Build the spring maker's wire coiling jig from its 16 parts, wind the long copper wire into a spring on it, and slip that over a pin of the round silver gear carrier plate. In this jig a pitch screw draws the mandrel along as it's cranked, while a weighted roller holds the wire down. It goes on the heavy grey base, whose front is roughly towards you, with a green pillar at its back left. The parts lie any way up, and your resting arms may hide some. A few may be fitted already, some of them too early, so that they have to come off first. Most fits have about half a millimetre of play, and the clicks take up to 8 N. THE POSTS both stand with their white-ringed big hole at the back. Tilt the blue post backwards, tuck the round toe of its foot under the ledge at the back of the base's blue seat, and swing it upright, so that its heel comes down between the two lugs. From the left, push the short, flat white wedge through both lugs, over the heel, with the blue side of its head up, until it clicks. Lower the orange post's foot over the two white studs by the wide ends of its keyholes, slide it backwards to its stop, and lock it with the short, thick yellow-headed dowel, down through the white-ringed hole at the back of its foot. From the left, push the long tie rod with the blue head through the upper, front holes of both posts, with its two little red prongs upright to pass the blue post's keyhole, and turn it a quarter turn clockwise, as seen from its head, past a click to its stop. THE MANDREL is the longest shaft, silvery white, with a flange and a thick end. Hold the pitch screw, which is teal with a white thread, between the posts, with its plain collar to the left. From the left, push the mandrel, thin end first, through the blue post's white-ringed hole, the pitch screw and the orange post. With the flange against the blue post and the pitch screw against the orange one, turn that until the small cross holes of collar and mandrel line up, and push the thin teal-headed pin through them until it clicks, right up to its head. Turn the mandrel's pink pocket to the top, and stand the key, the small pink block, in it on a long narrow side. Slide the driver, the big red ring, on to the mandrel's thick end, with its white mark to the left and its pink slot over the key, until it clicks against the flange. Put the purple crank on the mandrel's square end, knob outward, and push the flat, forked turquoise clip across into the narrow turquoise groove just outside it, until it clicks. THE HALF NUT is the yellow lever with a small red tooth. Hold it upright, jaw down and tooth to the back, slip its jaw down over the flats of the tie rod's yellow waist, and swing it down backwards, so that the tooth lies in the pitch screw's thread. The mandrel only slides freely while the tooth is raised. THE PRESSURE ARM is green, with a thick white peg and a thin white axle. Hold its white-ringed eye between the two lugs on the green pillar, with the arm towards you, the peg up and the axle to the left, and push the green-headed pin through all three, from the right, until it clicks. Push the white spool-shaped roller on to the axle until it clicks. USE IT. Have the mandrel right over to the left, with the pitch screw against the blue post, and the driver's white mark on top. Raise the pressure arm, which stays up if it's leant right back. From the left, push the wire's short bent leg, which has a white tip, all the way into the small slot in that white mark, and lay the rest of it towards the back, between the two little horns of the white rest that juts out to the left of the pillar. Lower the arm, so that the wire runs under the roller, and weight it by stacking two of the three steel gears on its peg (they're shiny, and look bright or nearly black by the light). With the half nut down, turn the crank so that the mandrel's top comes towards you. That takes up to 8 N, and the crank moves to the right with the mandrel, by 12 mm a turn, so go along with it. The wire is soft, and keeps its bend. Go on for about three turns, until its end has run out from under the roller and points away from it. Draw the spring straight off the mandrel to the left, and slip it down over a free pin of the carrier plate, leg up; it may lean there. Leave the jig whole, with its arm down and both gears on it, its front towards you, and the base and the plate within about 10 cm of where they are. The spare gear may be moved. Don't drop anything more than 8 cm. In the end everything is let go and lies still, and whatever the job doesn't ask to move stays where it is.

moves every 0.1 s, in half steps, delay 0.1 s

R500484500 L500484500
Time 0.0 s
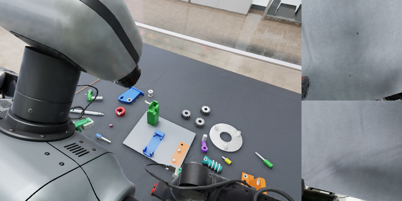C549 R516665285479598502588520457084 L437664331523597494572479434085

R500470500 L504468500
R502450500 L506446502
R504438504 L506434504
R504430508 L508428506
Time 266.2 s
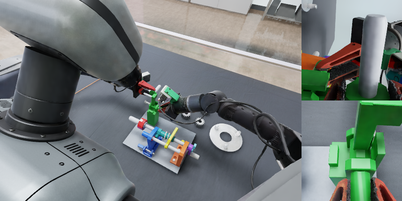C549 R515645366433564538550501586014 L508633377586500449505400508031

R456484507506494508490
R456484507506494508490
R456484507506494508490
R456484507506494508490
R456484507506494508490
R456484507506494508490
R456484507506494508490
R482492502502498504490 L504500502492500504490
R508500496500500500490 L506500506484500508490
R506500496500500500514 L506506506478500511490
R504500496500500500508 L506510506472500515490
R502500498500500500506 L504508506476500511490
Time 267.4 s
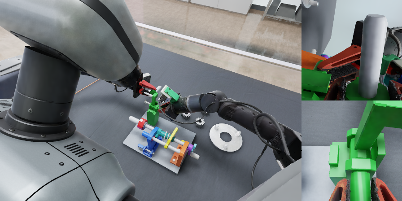C549 R514645366433564538550501587018 L508634378586500449511403519031

L504504504484500508490
R516490492 L502502500492500504490
R530478485
R536474485
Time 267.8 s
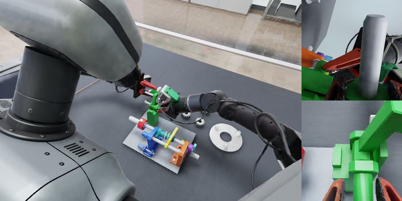C549 R514644366433564537549501587022 L509635379586499449516405528031

R538476485
R524488491
R516496494
R508502496
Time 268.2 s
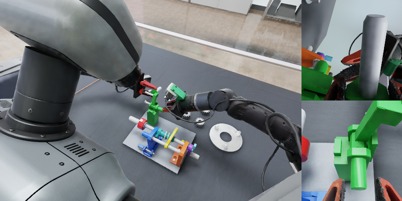C549 R519639364433564538550501587022 L509635379586499449516405528031

R506502496
R504502496
R504502496
R504502498
hold
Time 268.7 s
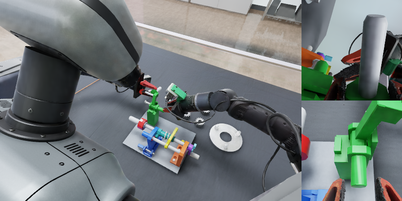C549 R520639363433564538550501587022 L509635379586499449516405528031

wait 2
R504490512494502504500 L500500500500500500514
R509478526488506510500 L502500500500500500508
R517460548474516519500 L502500500500500500506
R515446558461520529500
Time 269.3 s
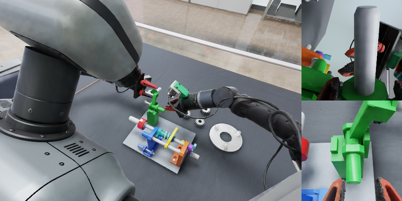C549 R521638364432563536552507585022 L509634379586499448516406529040

R516438566451524535500 L484504516
R516436570447526539500 L467504525
R512442566455524533500 L451504535
R509450560463518527500 L441506545
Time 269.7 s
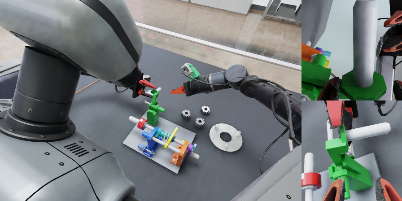C549 R528627376422556528559551563022 L506634380585498447515406529039

R501462546476510517500 L449504541508498504500
R499470538486508510500 L459502533512502504500
R492482520494502506500 L473504527528512503500
R490492510 L483504532540520503500
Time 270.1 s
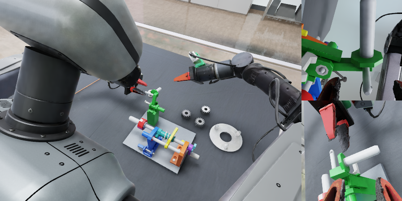C549 R530620383418551526557566549022 L497635384584502445518404524039

R492500504 L491504542556528503500
R494500502 L499506544566536504500
R494500502 L507506548570538504500
R494500500 L513508550570538506500
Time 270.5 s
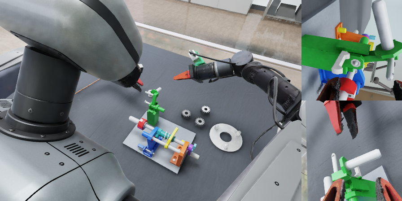C549 R530620384418550526556567548022 L493639392570528435521404482039

R496500500 L517510546568538506500
L519510546568538506500
L521512543568540506500
L523512539568542506500
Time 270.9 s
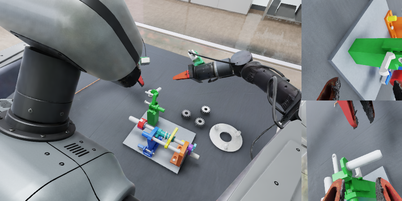C549 R529620384417550526556567549022 L495643400550562440514425435039

L525514539568540506500
L525516539570540504500
L527518535566536502500
L525520529560534503500
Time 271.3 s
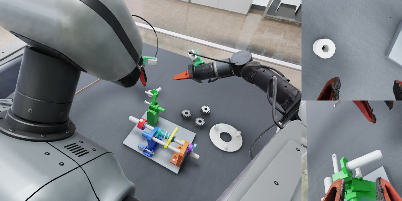C549 R529620384417550526556567549022 L497648408534585461497459409039

L520524516548528503500
L518526506538524503500
L512522502526518501500
L508518498518512500500
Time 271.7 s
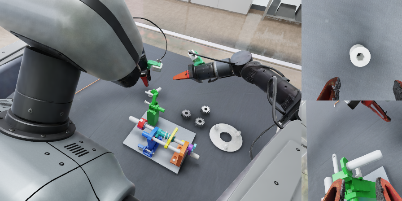C549 R529620384417550526556567549022 L501653413526596489477495403039

L504510498508506500500
L502502498
hold
hold
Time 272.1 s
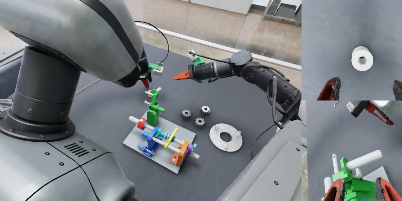C549 R529620384417550526556567549022 L501655413525597493473500404039

L504512502
L504524504502502500500
L510542500
L512552500502502500500
L512550498
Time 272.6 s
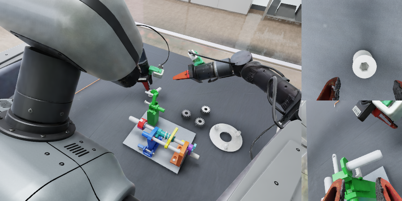C549 R529620384417550526556567549022 L502660413525597493472500404039

L510542496
L508528498
L508520500
L504510502
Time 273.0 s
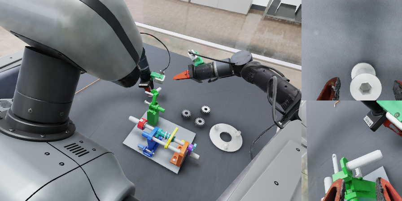C549 R529620384417550526556567549022 L504666412525597493471500404039

L502504502
L502502504500500498461
L502502504500500498461
L500502504500500500475
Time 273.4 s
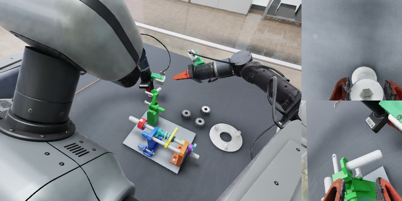C549 R529620384417550526556567549022 L504667412525597493471501404025

L500502502502500500478
L500500502500500500478
L500502502500500500478
hold
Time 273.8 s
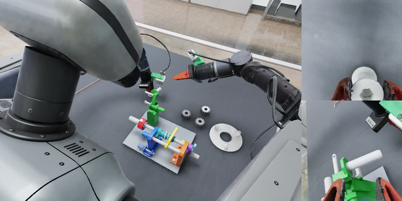C549 R529620384417550526556567549022 L504667412525597493471500404023

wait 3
L498482502
L496464502
L496454504492492498490
L494448508484484496490
